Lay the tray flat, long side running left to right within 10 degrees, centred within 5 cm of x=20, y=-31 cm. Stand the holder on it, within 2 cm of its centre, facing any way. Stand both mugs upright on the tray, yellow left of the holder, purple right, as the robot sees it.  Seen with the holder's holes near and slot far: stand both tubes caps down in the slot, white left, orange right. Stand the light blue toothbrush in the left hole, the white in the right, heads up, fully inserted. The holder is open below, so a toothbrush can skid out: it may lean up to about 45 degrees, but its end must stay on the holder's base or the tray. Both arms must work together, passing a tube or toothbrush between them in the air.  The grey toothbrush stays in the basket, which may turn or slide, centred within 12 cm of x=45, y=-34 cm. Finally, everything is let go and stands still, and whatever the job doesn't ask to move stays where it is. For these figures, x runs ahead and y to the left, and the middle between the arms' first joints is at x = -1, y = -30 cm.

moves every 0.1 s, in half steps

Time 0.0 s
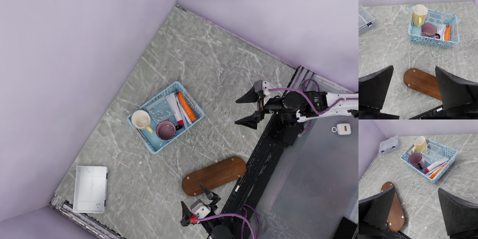C581 R553739297403522506512530595088 L513742224441537572573485567088

R509522480503496486500 L496520500494492487500
R518544461506490471500 L493542500488484477500
R518544461506492471500 L493542500488484477500
R523546460508492467500 L492544498486480473500
R527538463508496467500 L492540498489476470500
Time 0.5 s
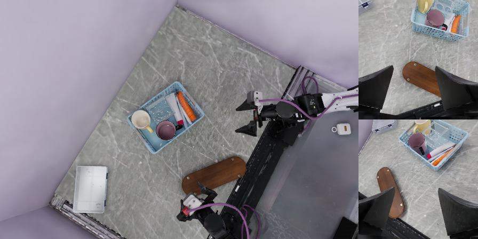C581 R555748291407538500510525596088 L511750224443551565567482572088

R522522470505498474500 L493524497493478476500
R524526467504498472500 L492524498492476475500
R525534468506500468500 L491528496491474473500
R521526473503500475500 L491516496495478480500
R525530464506498471500 L489526497493476476500
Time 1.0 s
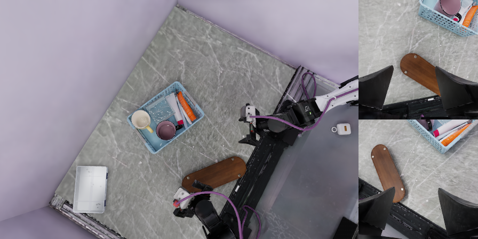C581 R560758281418557494506518598088 L511760225447567553554479581088

R526536466506498468500 L488530496489472474500
R520520471504500476500 L486520497492476479500
R522528463504498472500 L486528497490474476500
R526534461506498468500 L487530494489472474500
R520524467503498475500 L488520496491476477500
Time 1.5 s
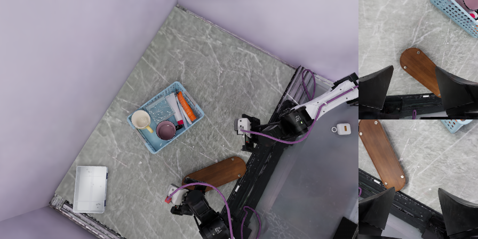C581 R564769273435575494503511599088 L509770225454581538538479590088

R523532460506496471500 L489528497489476474500
R526534458505496469500 L491532496490474471500
R523524460502496473500 L493522500493478476500
R526532451502492468500 L493530500491478473500
R528536450502492464500 L496534500489476470500
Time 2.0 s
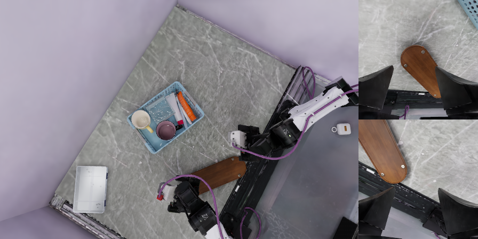C581 R568777267449586496501505600088 L508777224463589526524482595088

R524524455501494471500 L494522501492480475500
R528532450503492466500 L496532500490478471500
R533536447503492463500 L497534499489476470500
R526524454500494469500 L496524500492480475500
R528530453502494468500 L496528500488478472500
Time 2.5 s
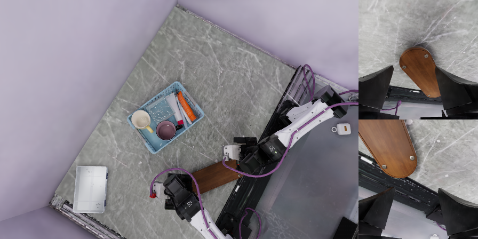C581 R573788257471596497494501600088 L506787224479597513508489599088

R529526459502494468500 L499524498489480474500
R527522456502494468500 L498522501489480474500
R524516467500496477500 L501516497493484481500
R524510474501496478500 L504510495494486483500
R523504477500498481500 L502504496495488484500
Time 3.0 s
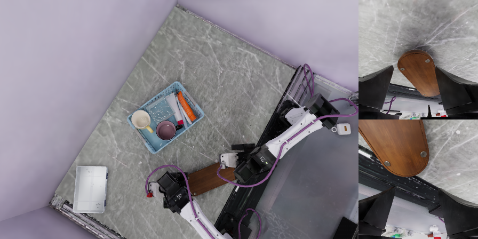C581 R576794251485599498490501599088 L505793225490599506498494600088

R520506476502498480500 L501506497492488484500
R520508479503498482500 L501508497492490484500
R519504481502498485500 L502506496493490485500
R517500482501498486500 L502502496494490487500
R516500483502498487500 L502500496494490490500
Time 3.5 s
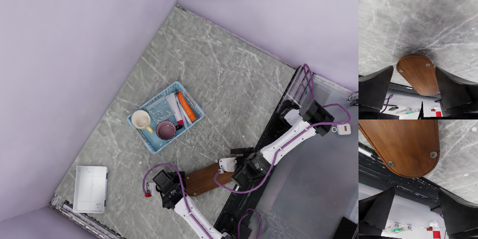C581 R577797248493600499487500599088 L504796225496600502493498600088

R517500485502498487500 L502502496494492490500
R516498488502498487500 L503498493494492490500
R514494492501500490500 L501496495496494493500
R510490494500500493500 L501492495497496495500
R510488497 L503490493497496495500
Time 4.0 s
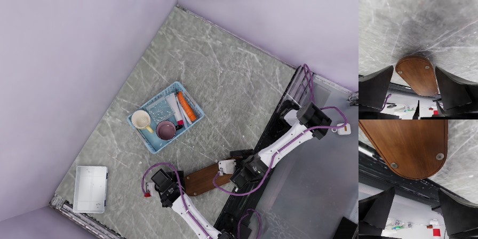C581 R578799246496600499487501599088 L504797225498600501490499600088

R510488497 L504490495497496495500
R510488497 L504490495497496495500
R508490498 L502492496
R507494500 L504494495
R505500501 L502498496
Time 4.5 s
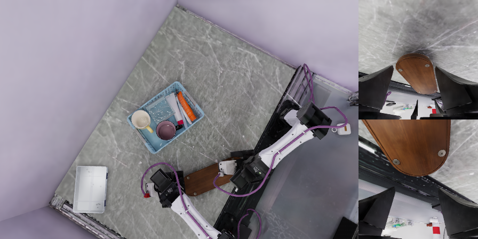C581 R579797245498600499486501599088 L504796225500600500489500599088

R504502502
hold
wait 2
R496516498 L499516503
R496528498 L499528503
R496536498 L499538503503500501500
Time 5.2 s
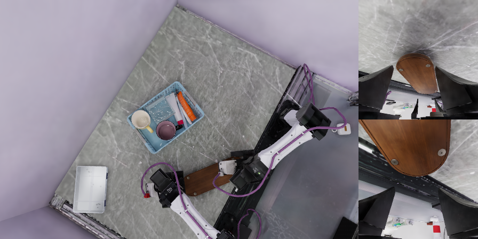C581 R579798246499600500487500599088 L504797224501600499488501599088

R497536499 L503538501
R498534501 L504536500
R497532502 L503530501
R497530502 L505530501
R496532505 L507530500
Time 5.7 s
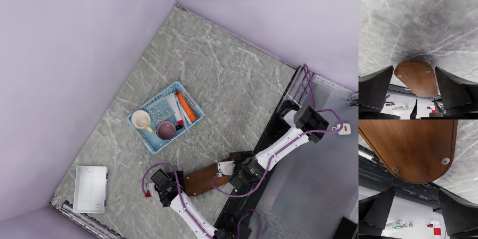C581 R578802244499600499487500599088 L505802225501600500488500599088

R496532505 L509530499
R497532507 L510530501
R497526507 L509524499
R500520507 L507518500
R500516507 L507514500
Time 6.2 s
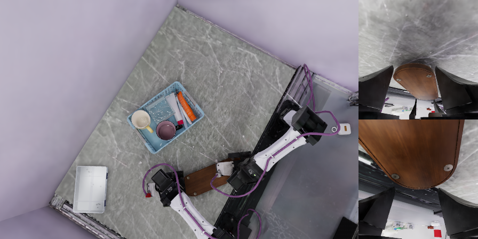C581 R578805244498600499487500599088 L505804224501600500487500599088

R501514509 L507512500
R501514509 L508512498
R503514510 L508512498
R502512508 L508510498
R501508506 L504506500
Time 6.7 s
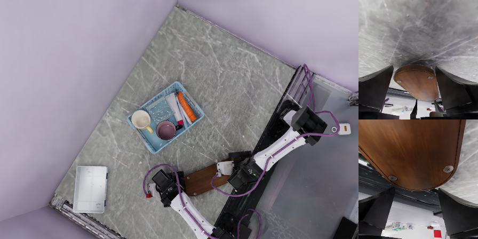C581 R578806245499600500487500599088 L505805224501600500487500599088

R497504502 L502502503
hold
hold
hold
hold
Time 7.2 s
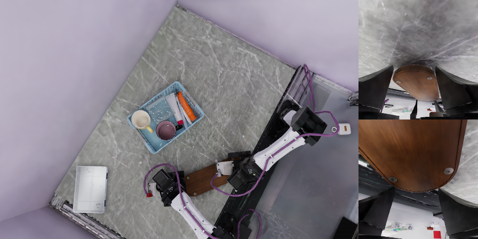C581 R578806245498600499486500599088 L506806224501600500488500599088

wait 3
R490496503 L509496499
R479492508503498501500 L519494500500498500500
R478492518503494501500 L519494500500492500500
R480490524501488502500 L518492499500488500500
R479486546499476503500 L513488502502476503500
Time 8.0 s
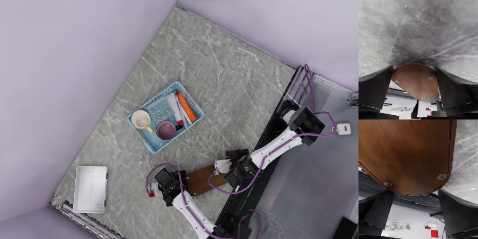C581 R576807247500600500484500599088 L508807225502600499485502599089

R476486568498466504500 L515488502502466503500
R480488564500470504500 L514486503502470503500
R479484574500466507500 L518488506504468502500
R474484572499460510500 L520488506504464502500
R478484560499466510500 L519488505504470502500
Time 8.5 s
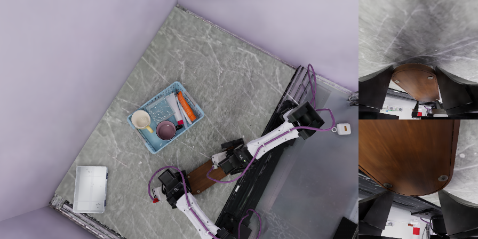C581 R574808260503600500468501595088 L511806225501600499468501595089

R469482568499464510500 L521488508504466502500
R465482570499458510500 L523488512504462502500
R470484558499464510500 L520488509503468501500
R467484565499462510500 L523490512503464501500
R462484568500458512500 L526490512503462501500
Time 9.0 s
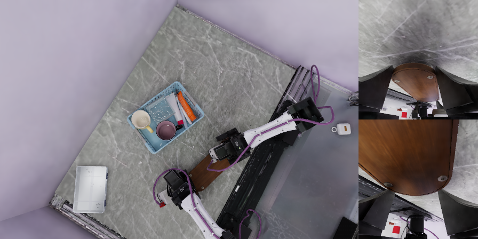C581 R570808272504600499450503587089 L514806227501600499451501587089

R468484555500464512500 L522490510503468501500
R464484557500466512500 L525490510503468501500
R465484550500464512500 L523492512503468501500
R465484550500466512500 L525492510503468501500
R470484539502474511500 L520492509503474501500
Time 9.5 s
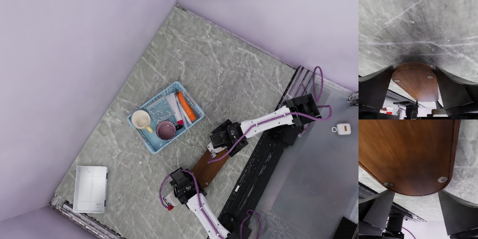C581 R566808282504600498436504577089 L519806229500600499437501577089

R472484531502476511500 L517492508503478501500
R473484526502478511500 L514492508503480501500
R472484527501480509500 L514492508503482501500
R472482524501484509500 L513492506503484501500
R473482521501484509500 L512490504503486501500
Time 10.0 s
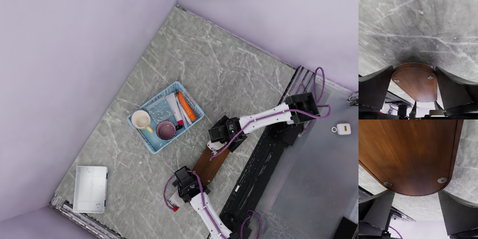C581 R564808287504600498428504570089 L521806230501600499429501570089

R473482517502486511500 L512490504503486501500
R473482517502486511500 L512490504503488501500
R470482516502488511500 L512492504503488501500
R472482512501492509500 L508492502503492501500
R474482507501494509500 L505492501503494501500
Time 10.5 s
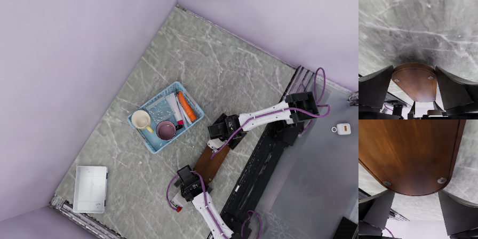C581 R563808290504600498424504565089 L523806231500600499425501566089

R475482501501496509500 L504492500
R477482500501498509500 L504492500
R477484500501498509500 L502490499
R478484499501500509500 L502490499
R480484498501500509500 L500492500
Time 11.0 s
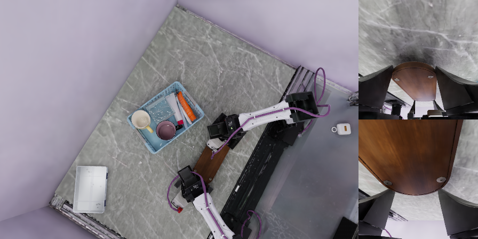C581 R562807290503600499423503564089 L523805231500600499424500565089

R486488499500500507500 L502496499
R490492499
R495494499
R495494499
R495494499
R495494499
R495496499
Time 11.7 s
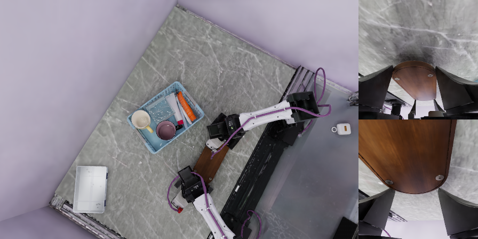C581 R560806290500600499423501564089 L523805231500600500424500565089

hold
hold
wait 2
R505486509 L497484490
R511472519 L491468482
R512444521501502502500 L490438480500502500500
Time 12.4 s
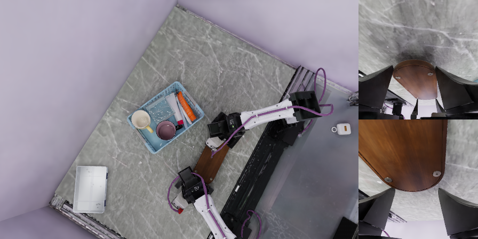C581 R559803291497600498423499564089 L524803230501600500424500565089

R519424519 L486414485
R511420507500504500460 L476410496500512507460
R505428501499510498460 L469420500499520514460
R487450494498520504511 L463446497496530521512
R472466489496530509538 L456462496495536526538
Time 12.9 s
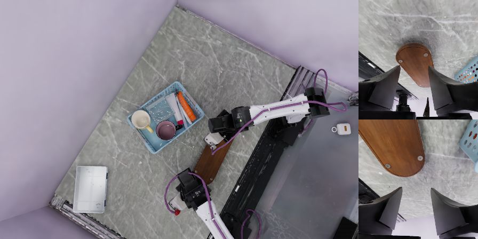C581 R553788292486599496427492567072 L522790230497600503431496572073

R457478484495538515529 L446466500496540533529
R447482483494542520500 L439464507500544538500
R434484479492544526460 L434464510502546541460
R424486476493544527460 L429462515503548543460
R421488473492546529460 L425460520504548545460
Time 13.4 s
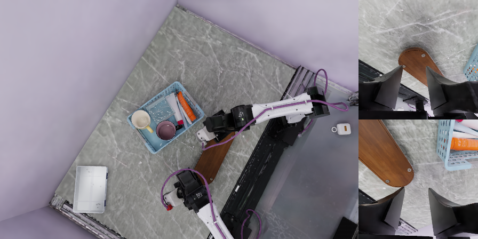C581 R542781290468595497445484582047 L517786230485599504453489588048

R416490474493546530482 L422456526506548545482
R415496472493546530486 L421454527507546547487
R414498470493544530495 L418452527507546547500
R410500471491544531500 L416450528508546549500
R408502472490546534500 L414450529508546549500
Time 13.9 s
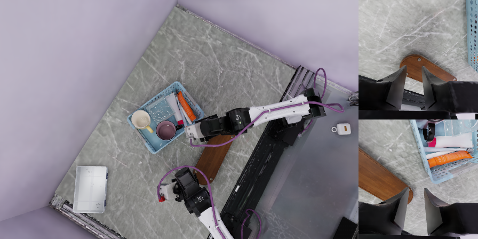C581 R527776286449586503471480593032 L510781232471595514484481597033

R408504472490546534500 L415448530508546549500
R408506472491546536500 L415448530510544548500
R405506471491546536500 L417448529510544548500
R403508472492546537500 L417448529511544549500
R402510473491546538500 L422448529510546548500
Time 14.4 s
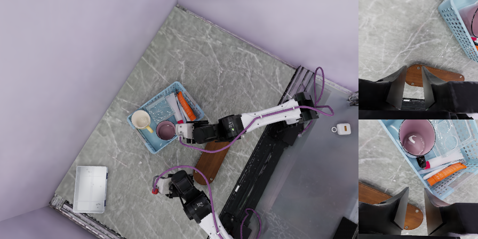C581 R513774283436576512495480598032 L502776234460588526512477597033

R403512475491546538500 L424452530509546546500
R406512475490546541500 L427454530509548546500
R405510474490546541500 L428454532509548546500
R406510475490548541500 L431452533511548545500
R405508474491548543500 L429446534512548547500
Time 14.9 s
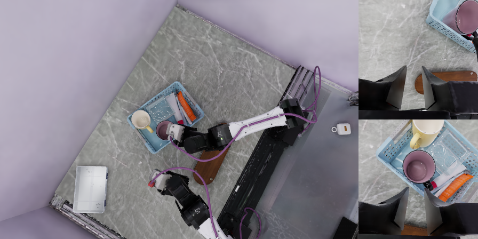C581 R495774279424560526524488596032 L494771236453578541545481587033

R411508477492546540500 L432446534513546544500
R422510480492542537500 L435448532512544542500
R439512484493536530500 L443452530511536538500
R462514491495528522500 L445452529511536538500
R480516494497518514500 L447452528513534537500
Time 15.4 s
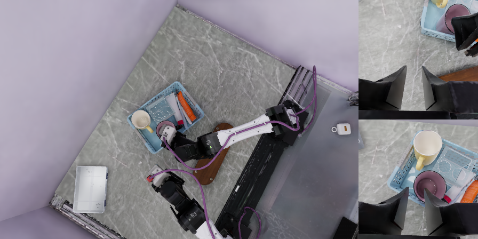C581 R483773277421547539543498590032 L488767239454570554567488573033

R491518494500512507500 L447454528512532535500
R495520491500508504500 L455460525513522529500
R497524490501506502500 L457462526511520526500
R495524489 L458464523511518526500
R495524489 L454464521511518526500
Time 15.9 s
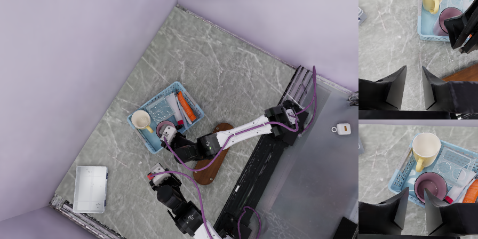C581 R483773277421545541546499589032 L485765240456566561577492563033

R498520492 L452464522511518526500
R499508498 L452464522511520526500
L457468522511514522500
R499492503 L460470522510510517500
R499494503 L464472522509504515500
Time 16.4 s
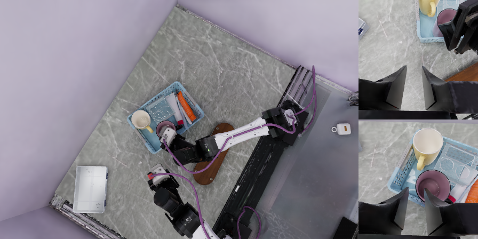C581 R483776276422545543547499588032 L483763240459562566583496555033

R501496502 L464472522511502514500
R501496502 L462470518511500514500
R501496502 L462468518511500514500
R501496502 L465470516510498513500
R501496502 L474472516509498511500
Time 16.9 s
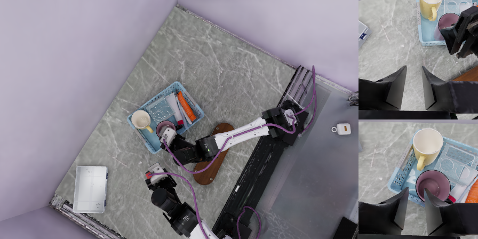C581 R483776276422545543547499588032 L480762242457560568584498555033

R501496502 L486478511508500509500
R500496500 L491488505503500505500
L498496501
hold
L501504497
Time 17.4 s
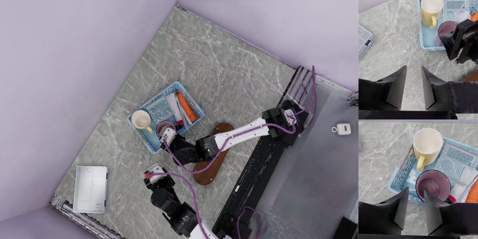C581 R483776276422545543547499588032 L479759243455556570584499554033

L502504496
L502504496
L502504496
L502504496
L502504496
L501504497
L502504496
L502504499
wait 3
R497512502
R490526506
R485538507
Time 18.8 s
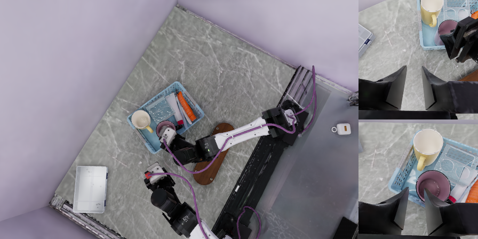C581 R482776276421545542547499588032 L479760243456557569584499554033

R482550504
R484552508
R485564509501500495500
R486570511502500492500
R489566509502498492500
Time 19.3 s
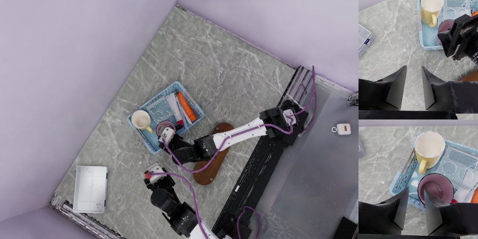C581 R480777276420543543548501588032 L479760243456557569584499554033

R489564509502498492500
R488558507500498493500
R488558507501498495500
R486562508502498492500
R486560508501498495500
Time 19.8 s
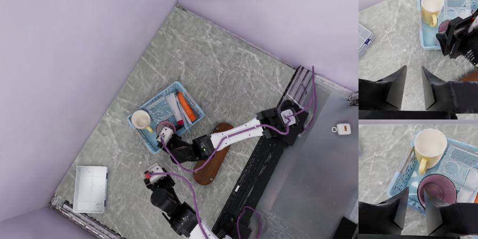C581 R479780277420543542548501588032 L479760243455557569584499555033

R486558508501498495500
R488550507
R491546505501498495500
R493544504501498495500
R496544505502498492500
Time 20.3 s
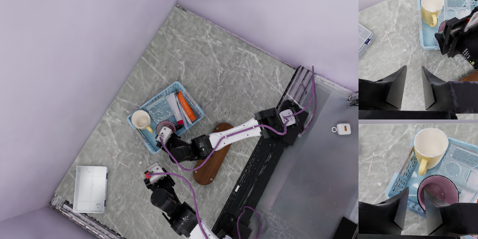C581 R478781277420543542548501588032 L479760243455557569584499555033

R495544503502498492500
R496544505500498493500
R496540505501498495500
R498524504
R498508501
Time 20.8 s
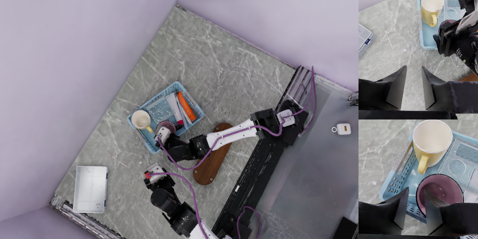C581 R477787278421545542547499588032 L479760243455557569584499555033

hold
R504504500
R504504500
R505506501
R507506500
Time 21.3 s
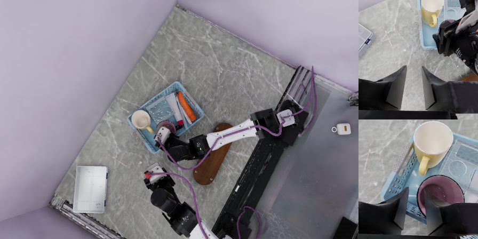C581 R476787278421545542547500588032 L479760243455557569584499555033

R505506501
R504502500
hold
R502496499
R502496499
R501496497500500500468
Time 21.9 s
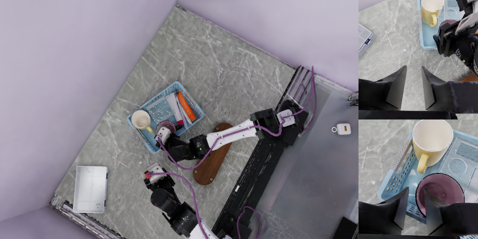C581 R477788278421545542547499588032 L479760243455557569584499555033

R499494498500500500468
R499494498500500500479
R500496500500500500493
R500496500500500500493
R500496500500500500493
R499478498
R497462499
R497444499
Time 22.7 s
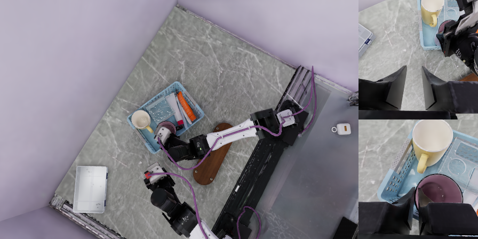C581 R477788278422546542546498589008 L479760243455557569584499555033

R495428499
R490398499497502507493
R487372498497502511493
R486352499497502514493
R488372500497502514493
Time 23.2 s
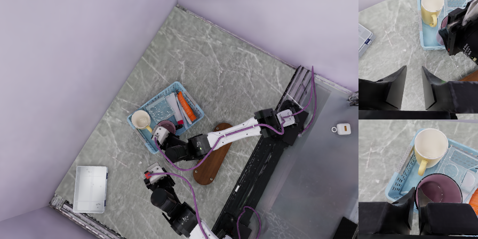C581 R477778277423549541545495589007 L479760243455557569584499555033

R495372503498504513493
R500372504497504511493
R503358505497504511493
R524364504498504513493
R551388504500504512493
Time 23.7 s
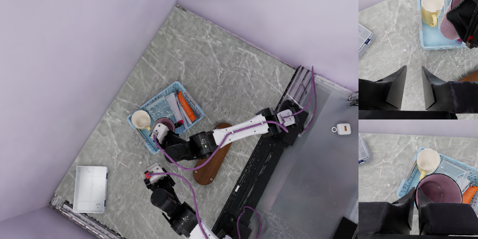C581 R477760277422548541546498589007 L479760243455557569584499555033

R581438507501504506493
R601450509501504506493
R601440504499504514493
R562424502497506525493
R551422504495508531493 L502506527
